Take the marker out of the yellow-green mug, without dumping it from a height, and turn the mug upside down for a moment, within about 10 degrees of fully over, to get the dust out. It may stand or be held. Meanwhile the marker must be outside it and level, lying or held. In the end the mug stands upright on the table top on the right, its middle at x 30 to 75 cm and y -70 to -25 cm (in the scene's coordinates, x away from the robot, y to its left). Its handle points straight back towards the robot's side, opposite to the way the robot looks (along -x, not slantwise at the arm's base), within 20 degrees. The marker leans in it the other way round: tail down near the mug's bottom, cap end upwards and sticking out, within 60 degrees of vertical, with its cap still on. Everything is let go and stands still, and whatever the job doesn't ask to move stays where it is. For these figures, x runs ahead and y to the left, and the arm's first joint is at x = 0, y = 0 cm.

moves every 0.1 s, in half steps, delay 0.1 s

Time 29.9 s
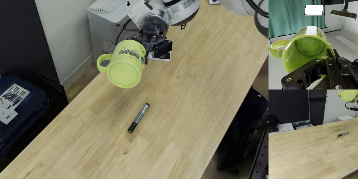C552 R509637382480472406598494481006e590601373

R576396530438522529494
R578396531440522530494
R578396531440522530494
R579396532442524531494
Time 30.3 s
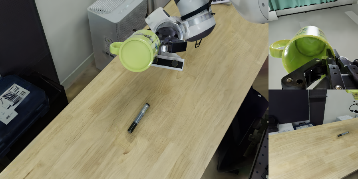C552 R518631385473447420596495471006e601601375

R581398533442524534494
R583398534444524535494
R583400534446526536494
R583402534446526536494
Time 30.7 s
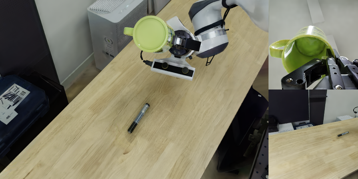C552 R525625388471428436593494464006e610601376

R583404534447528537494
R584404536449528538494
R586406537449530541494
R586408537451530542494
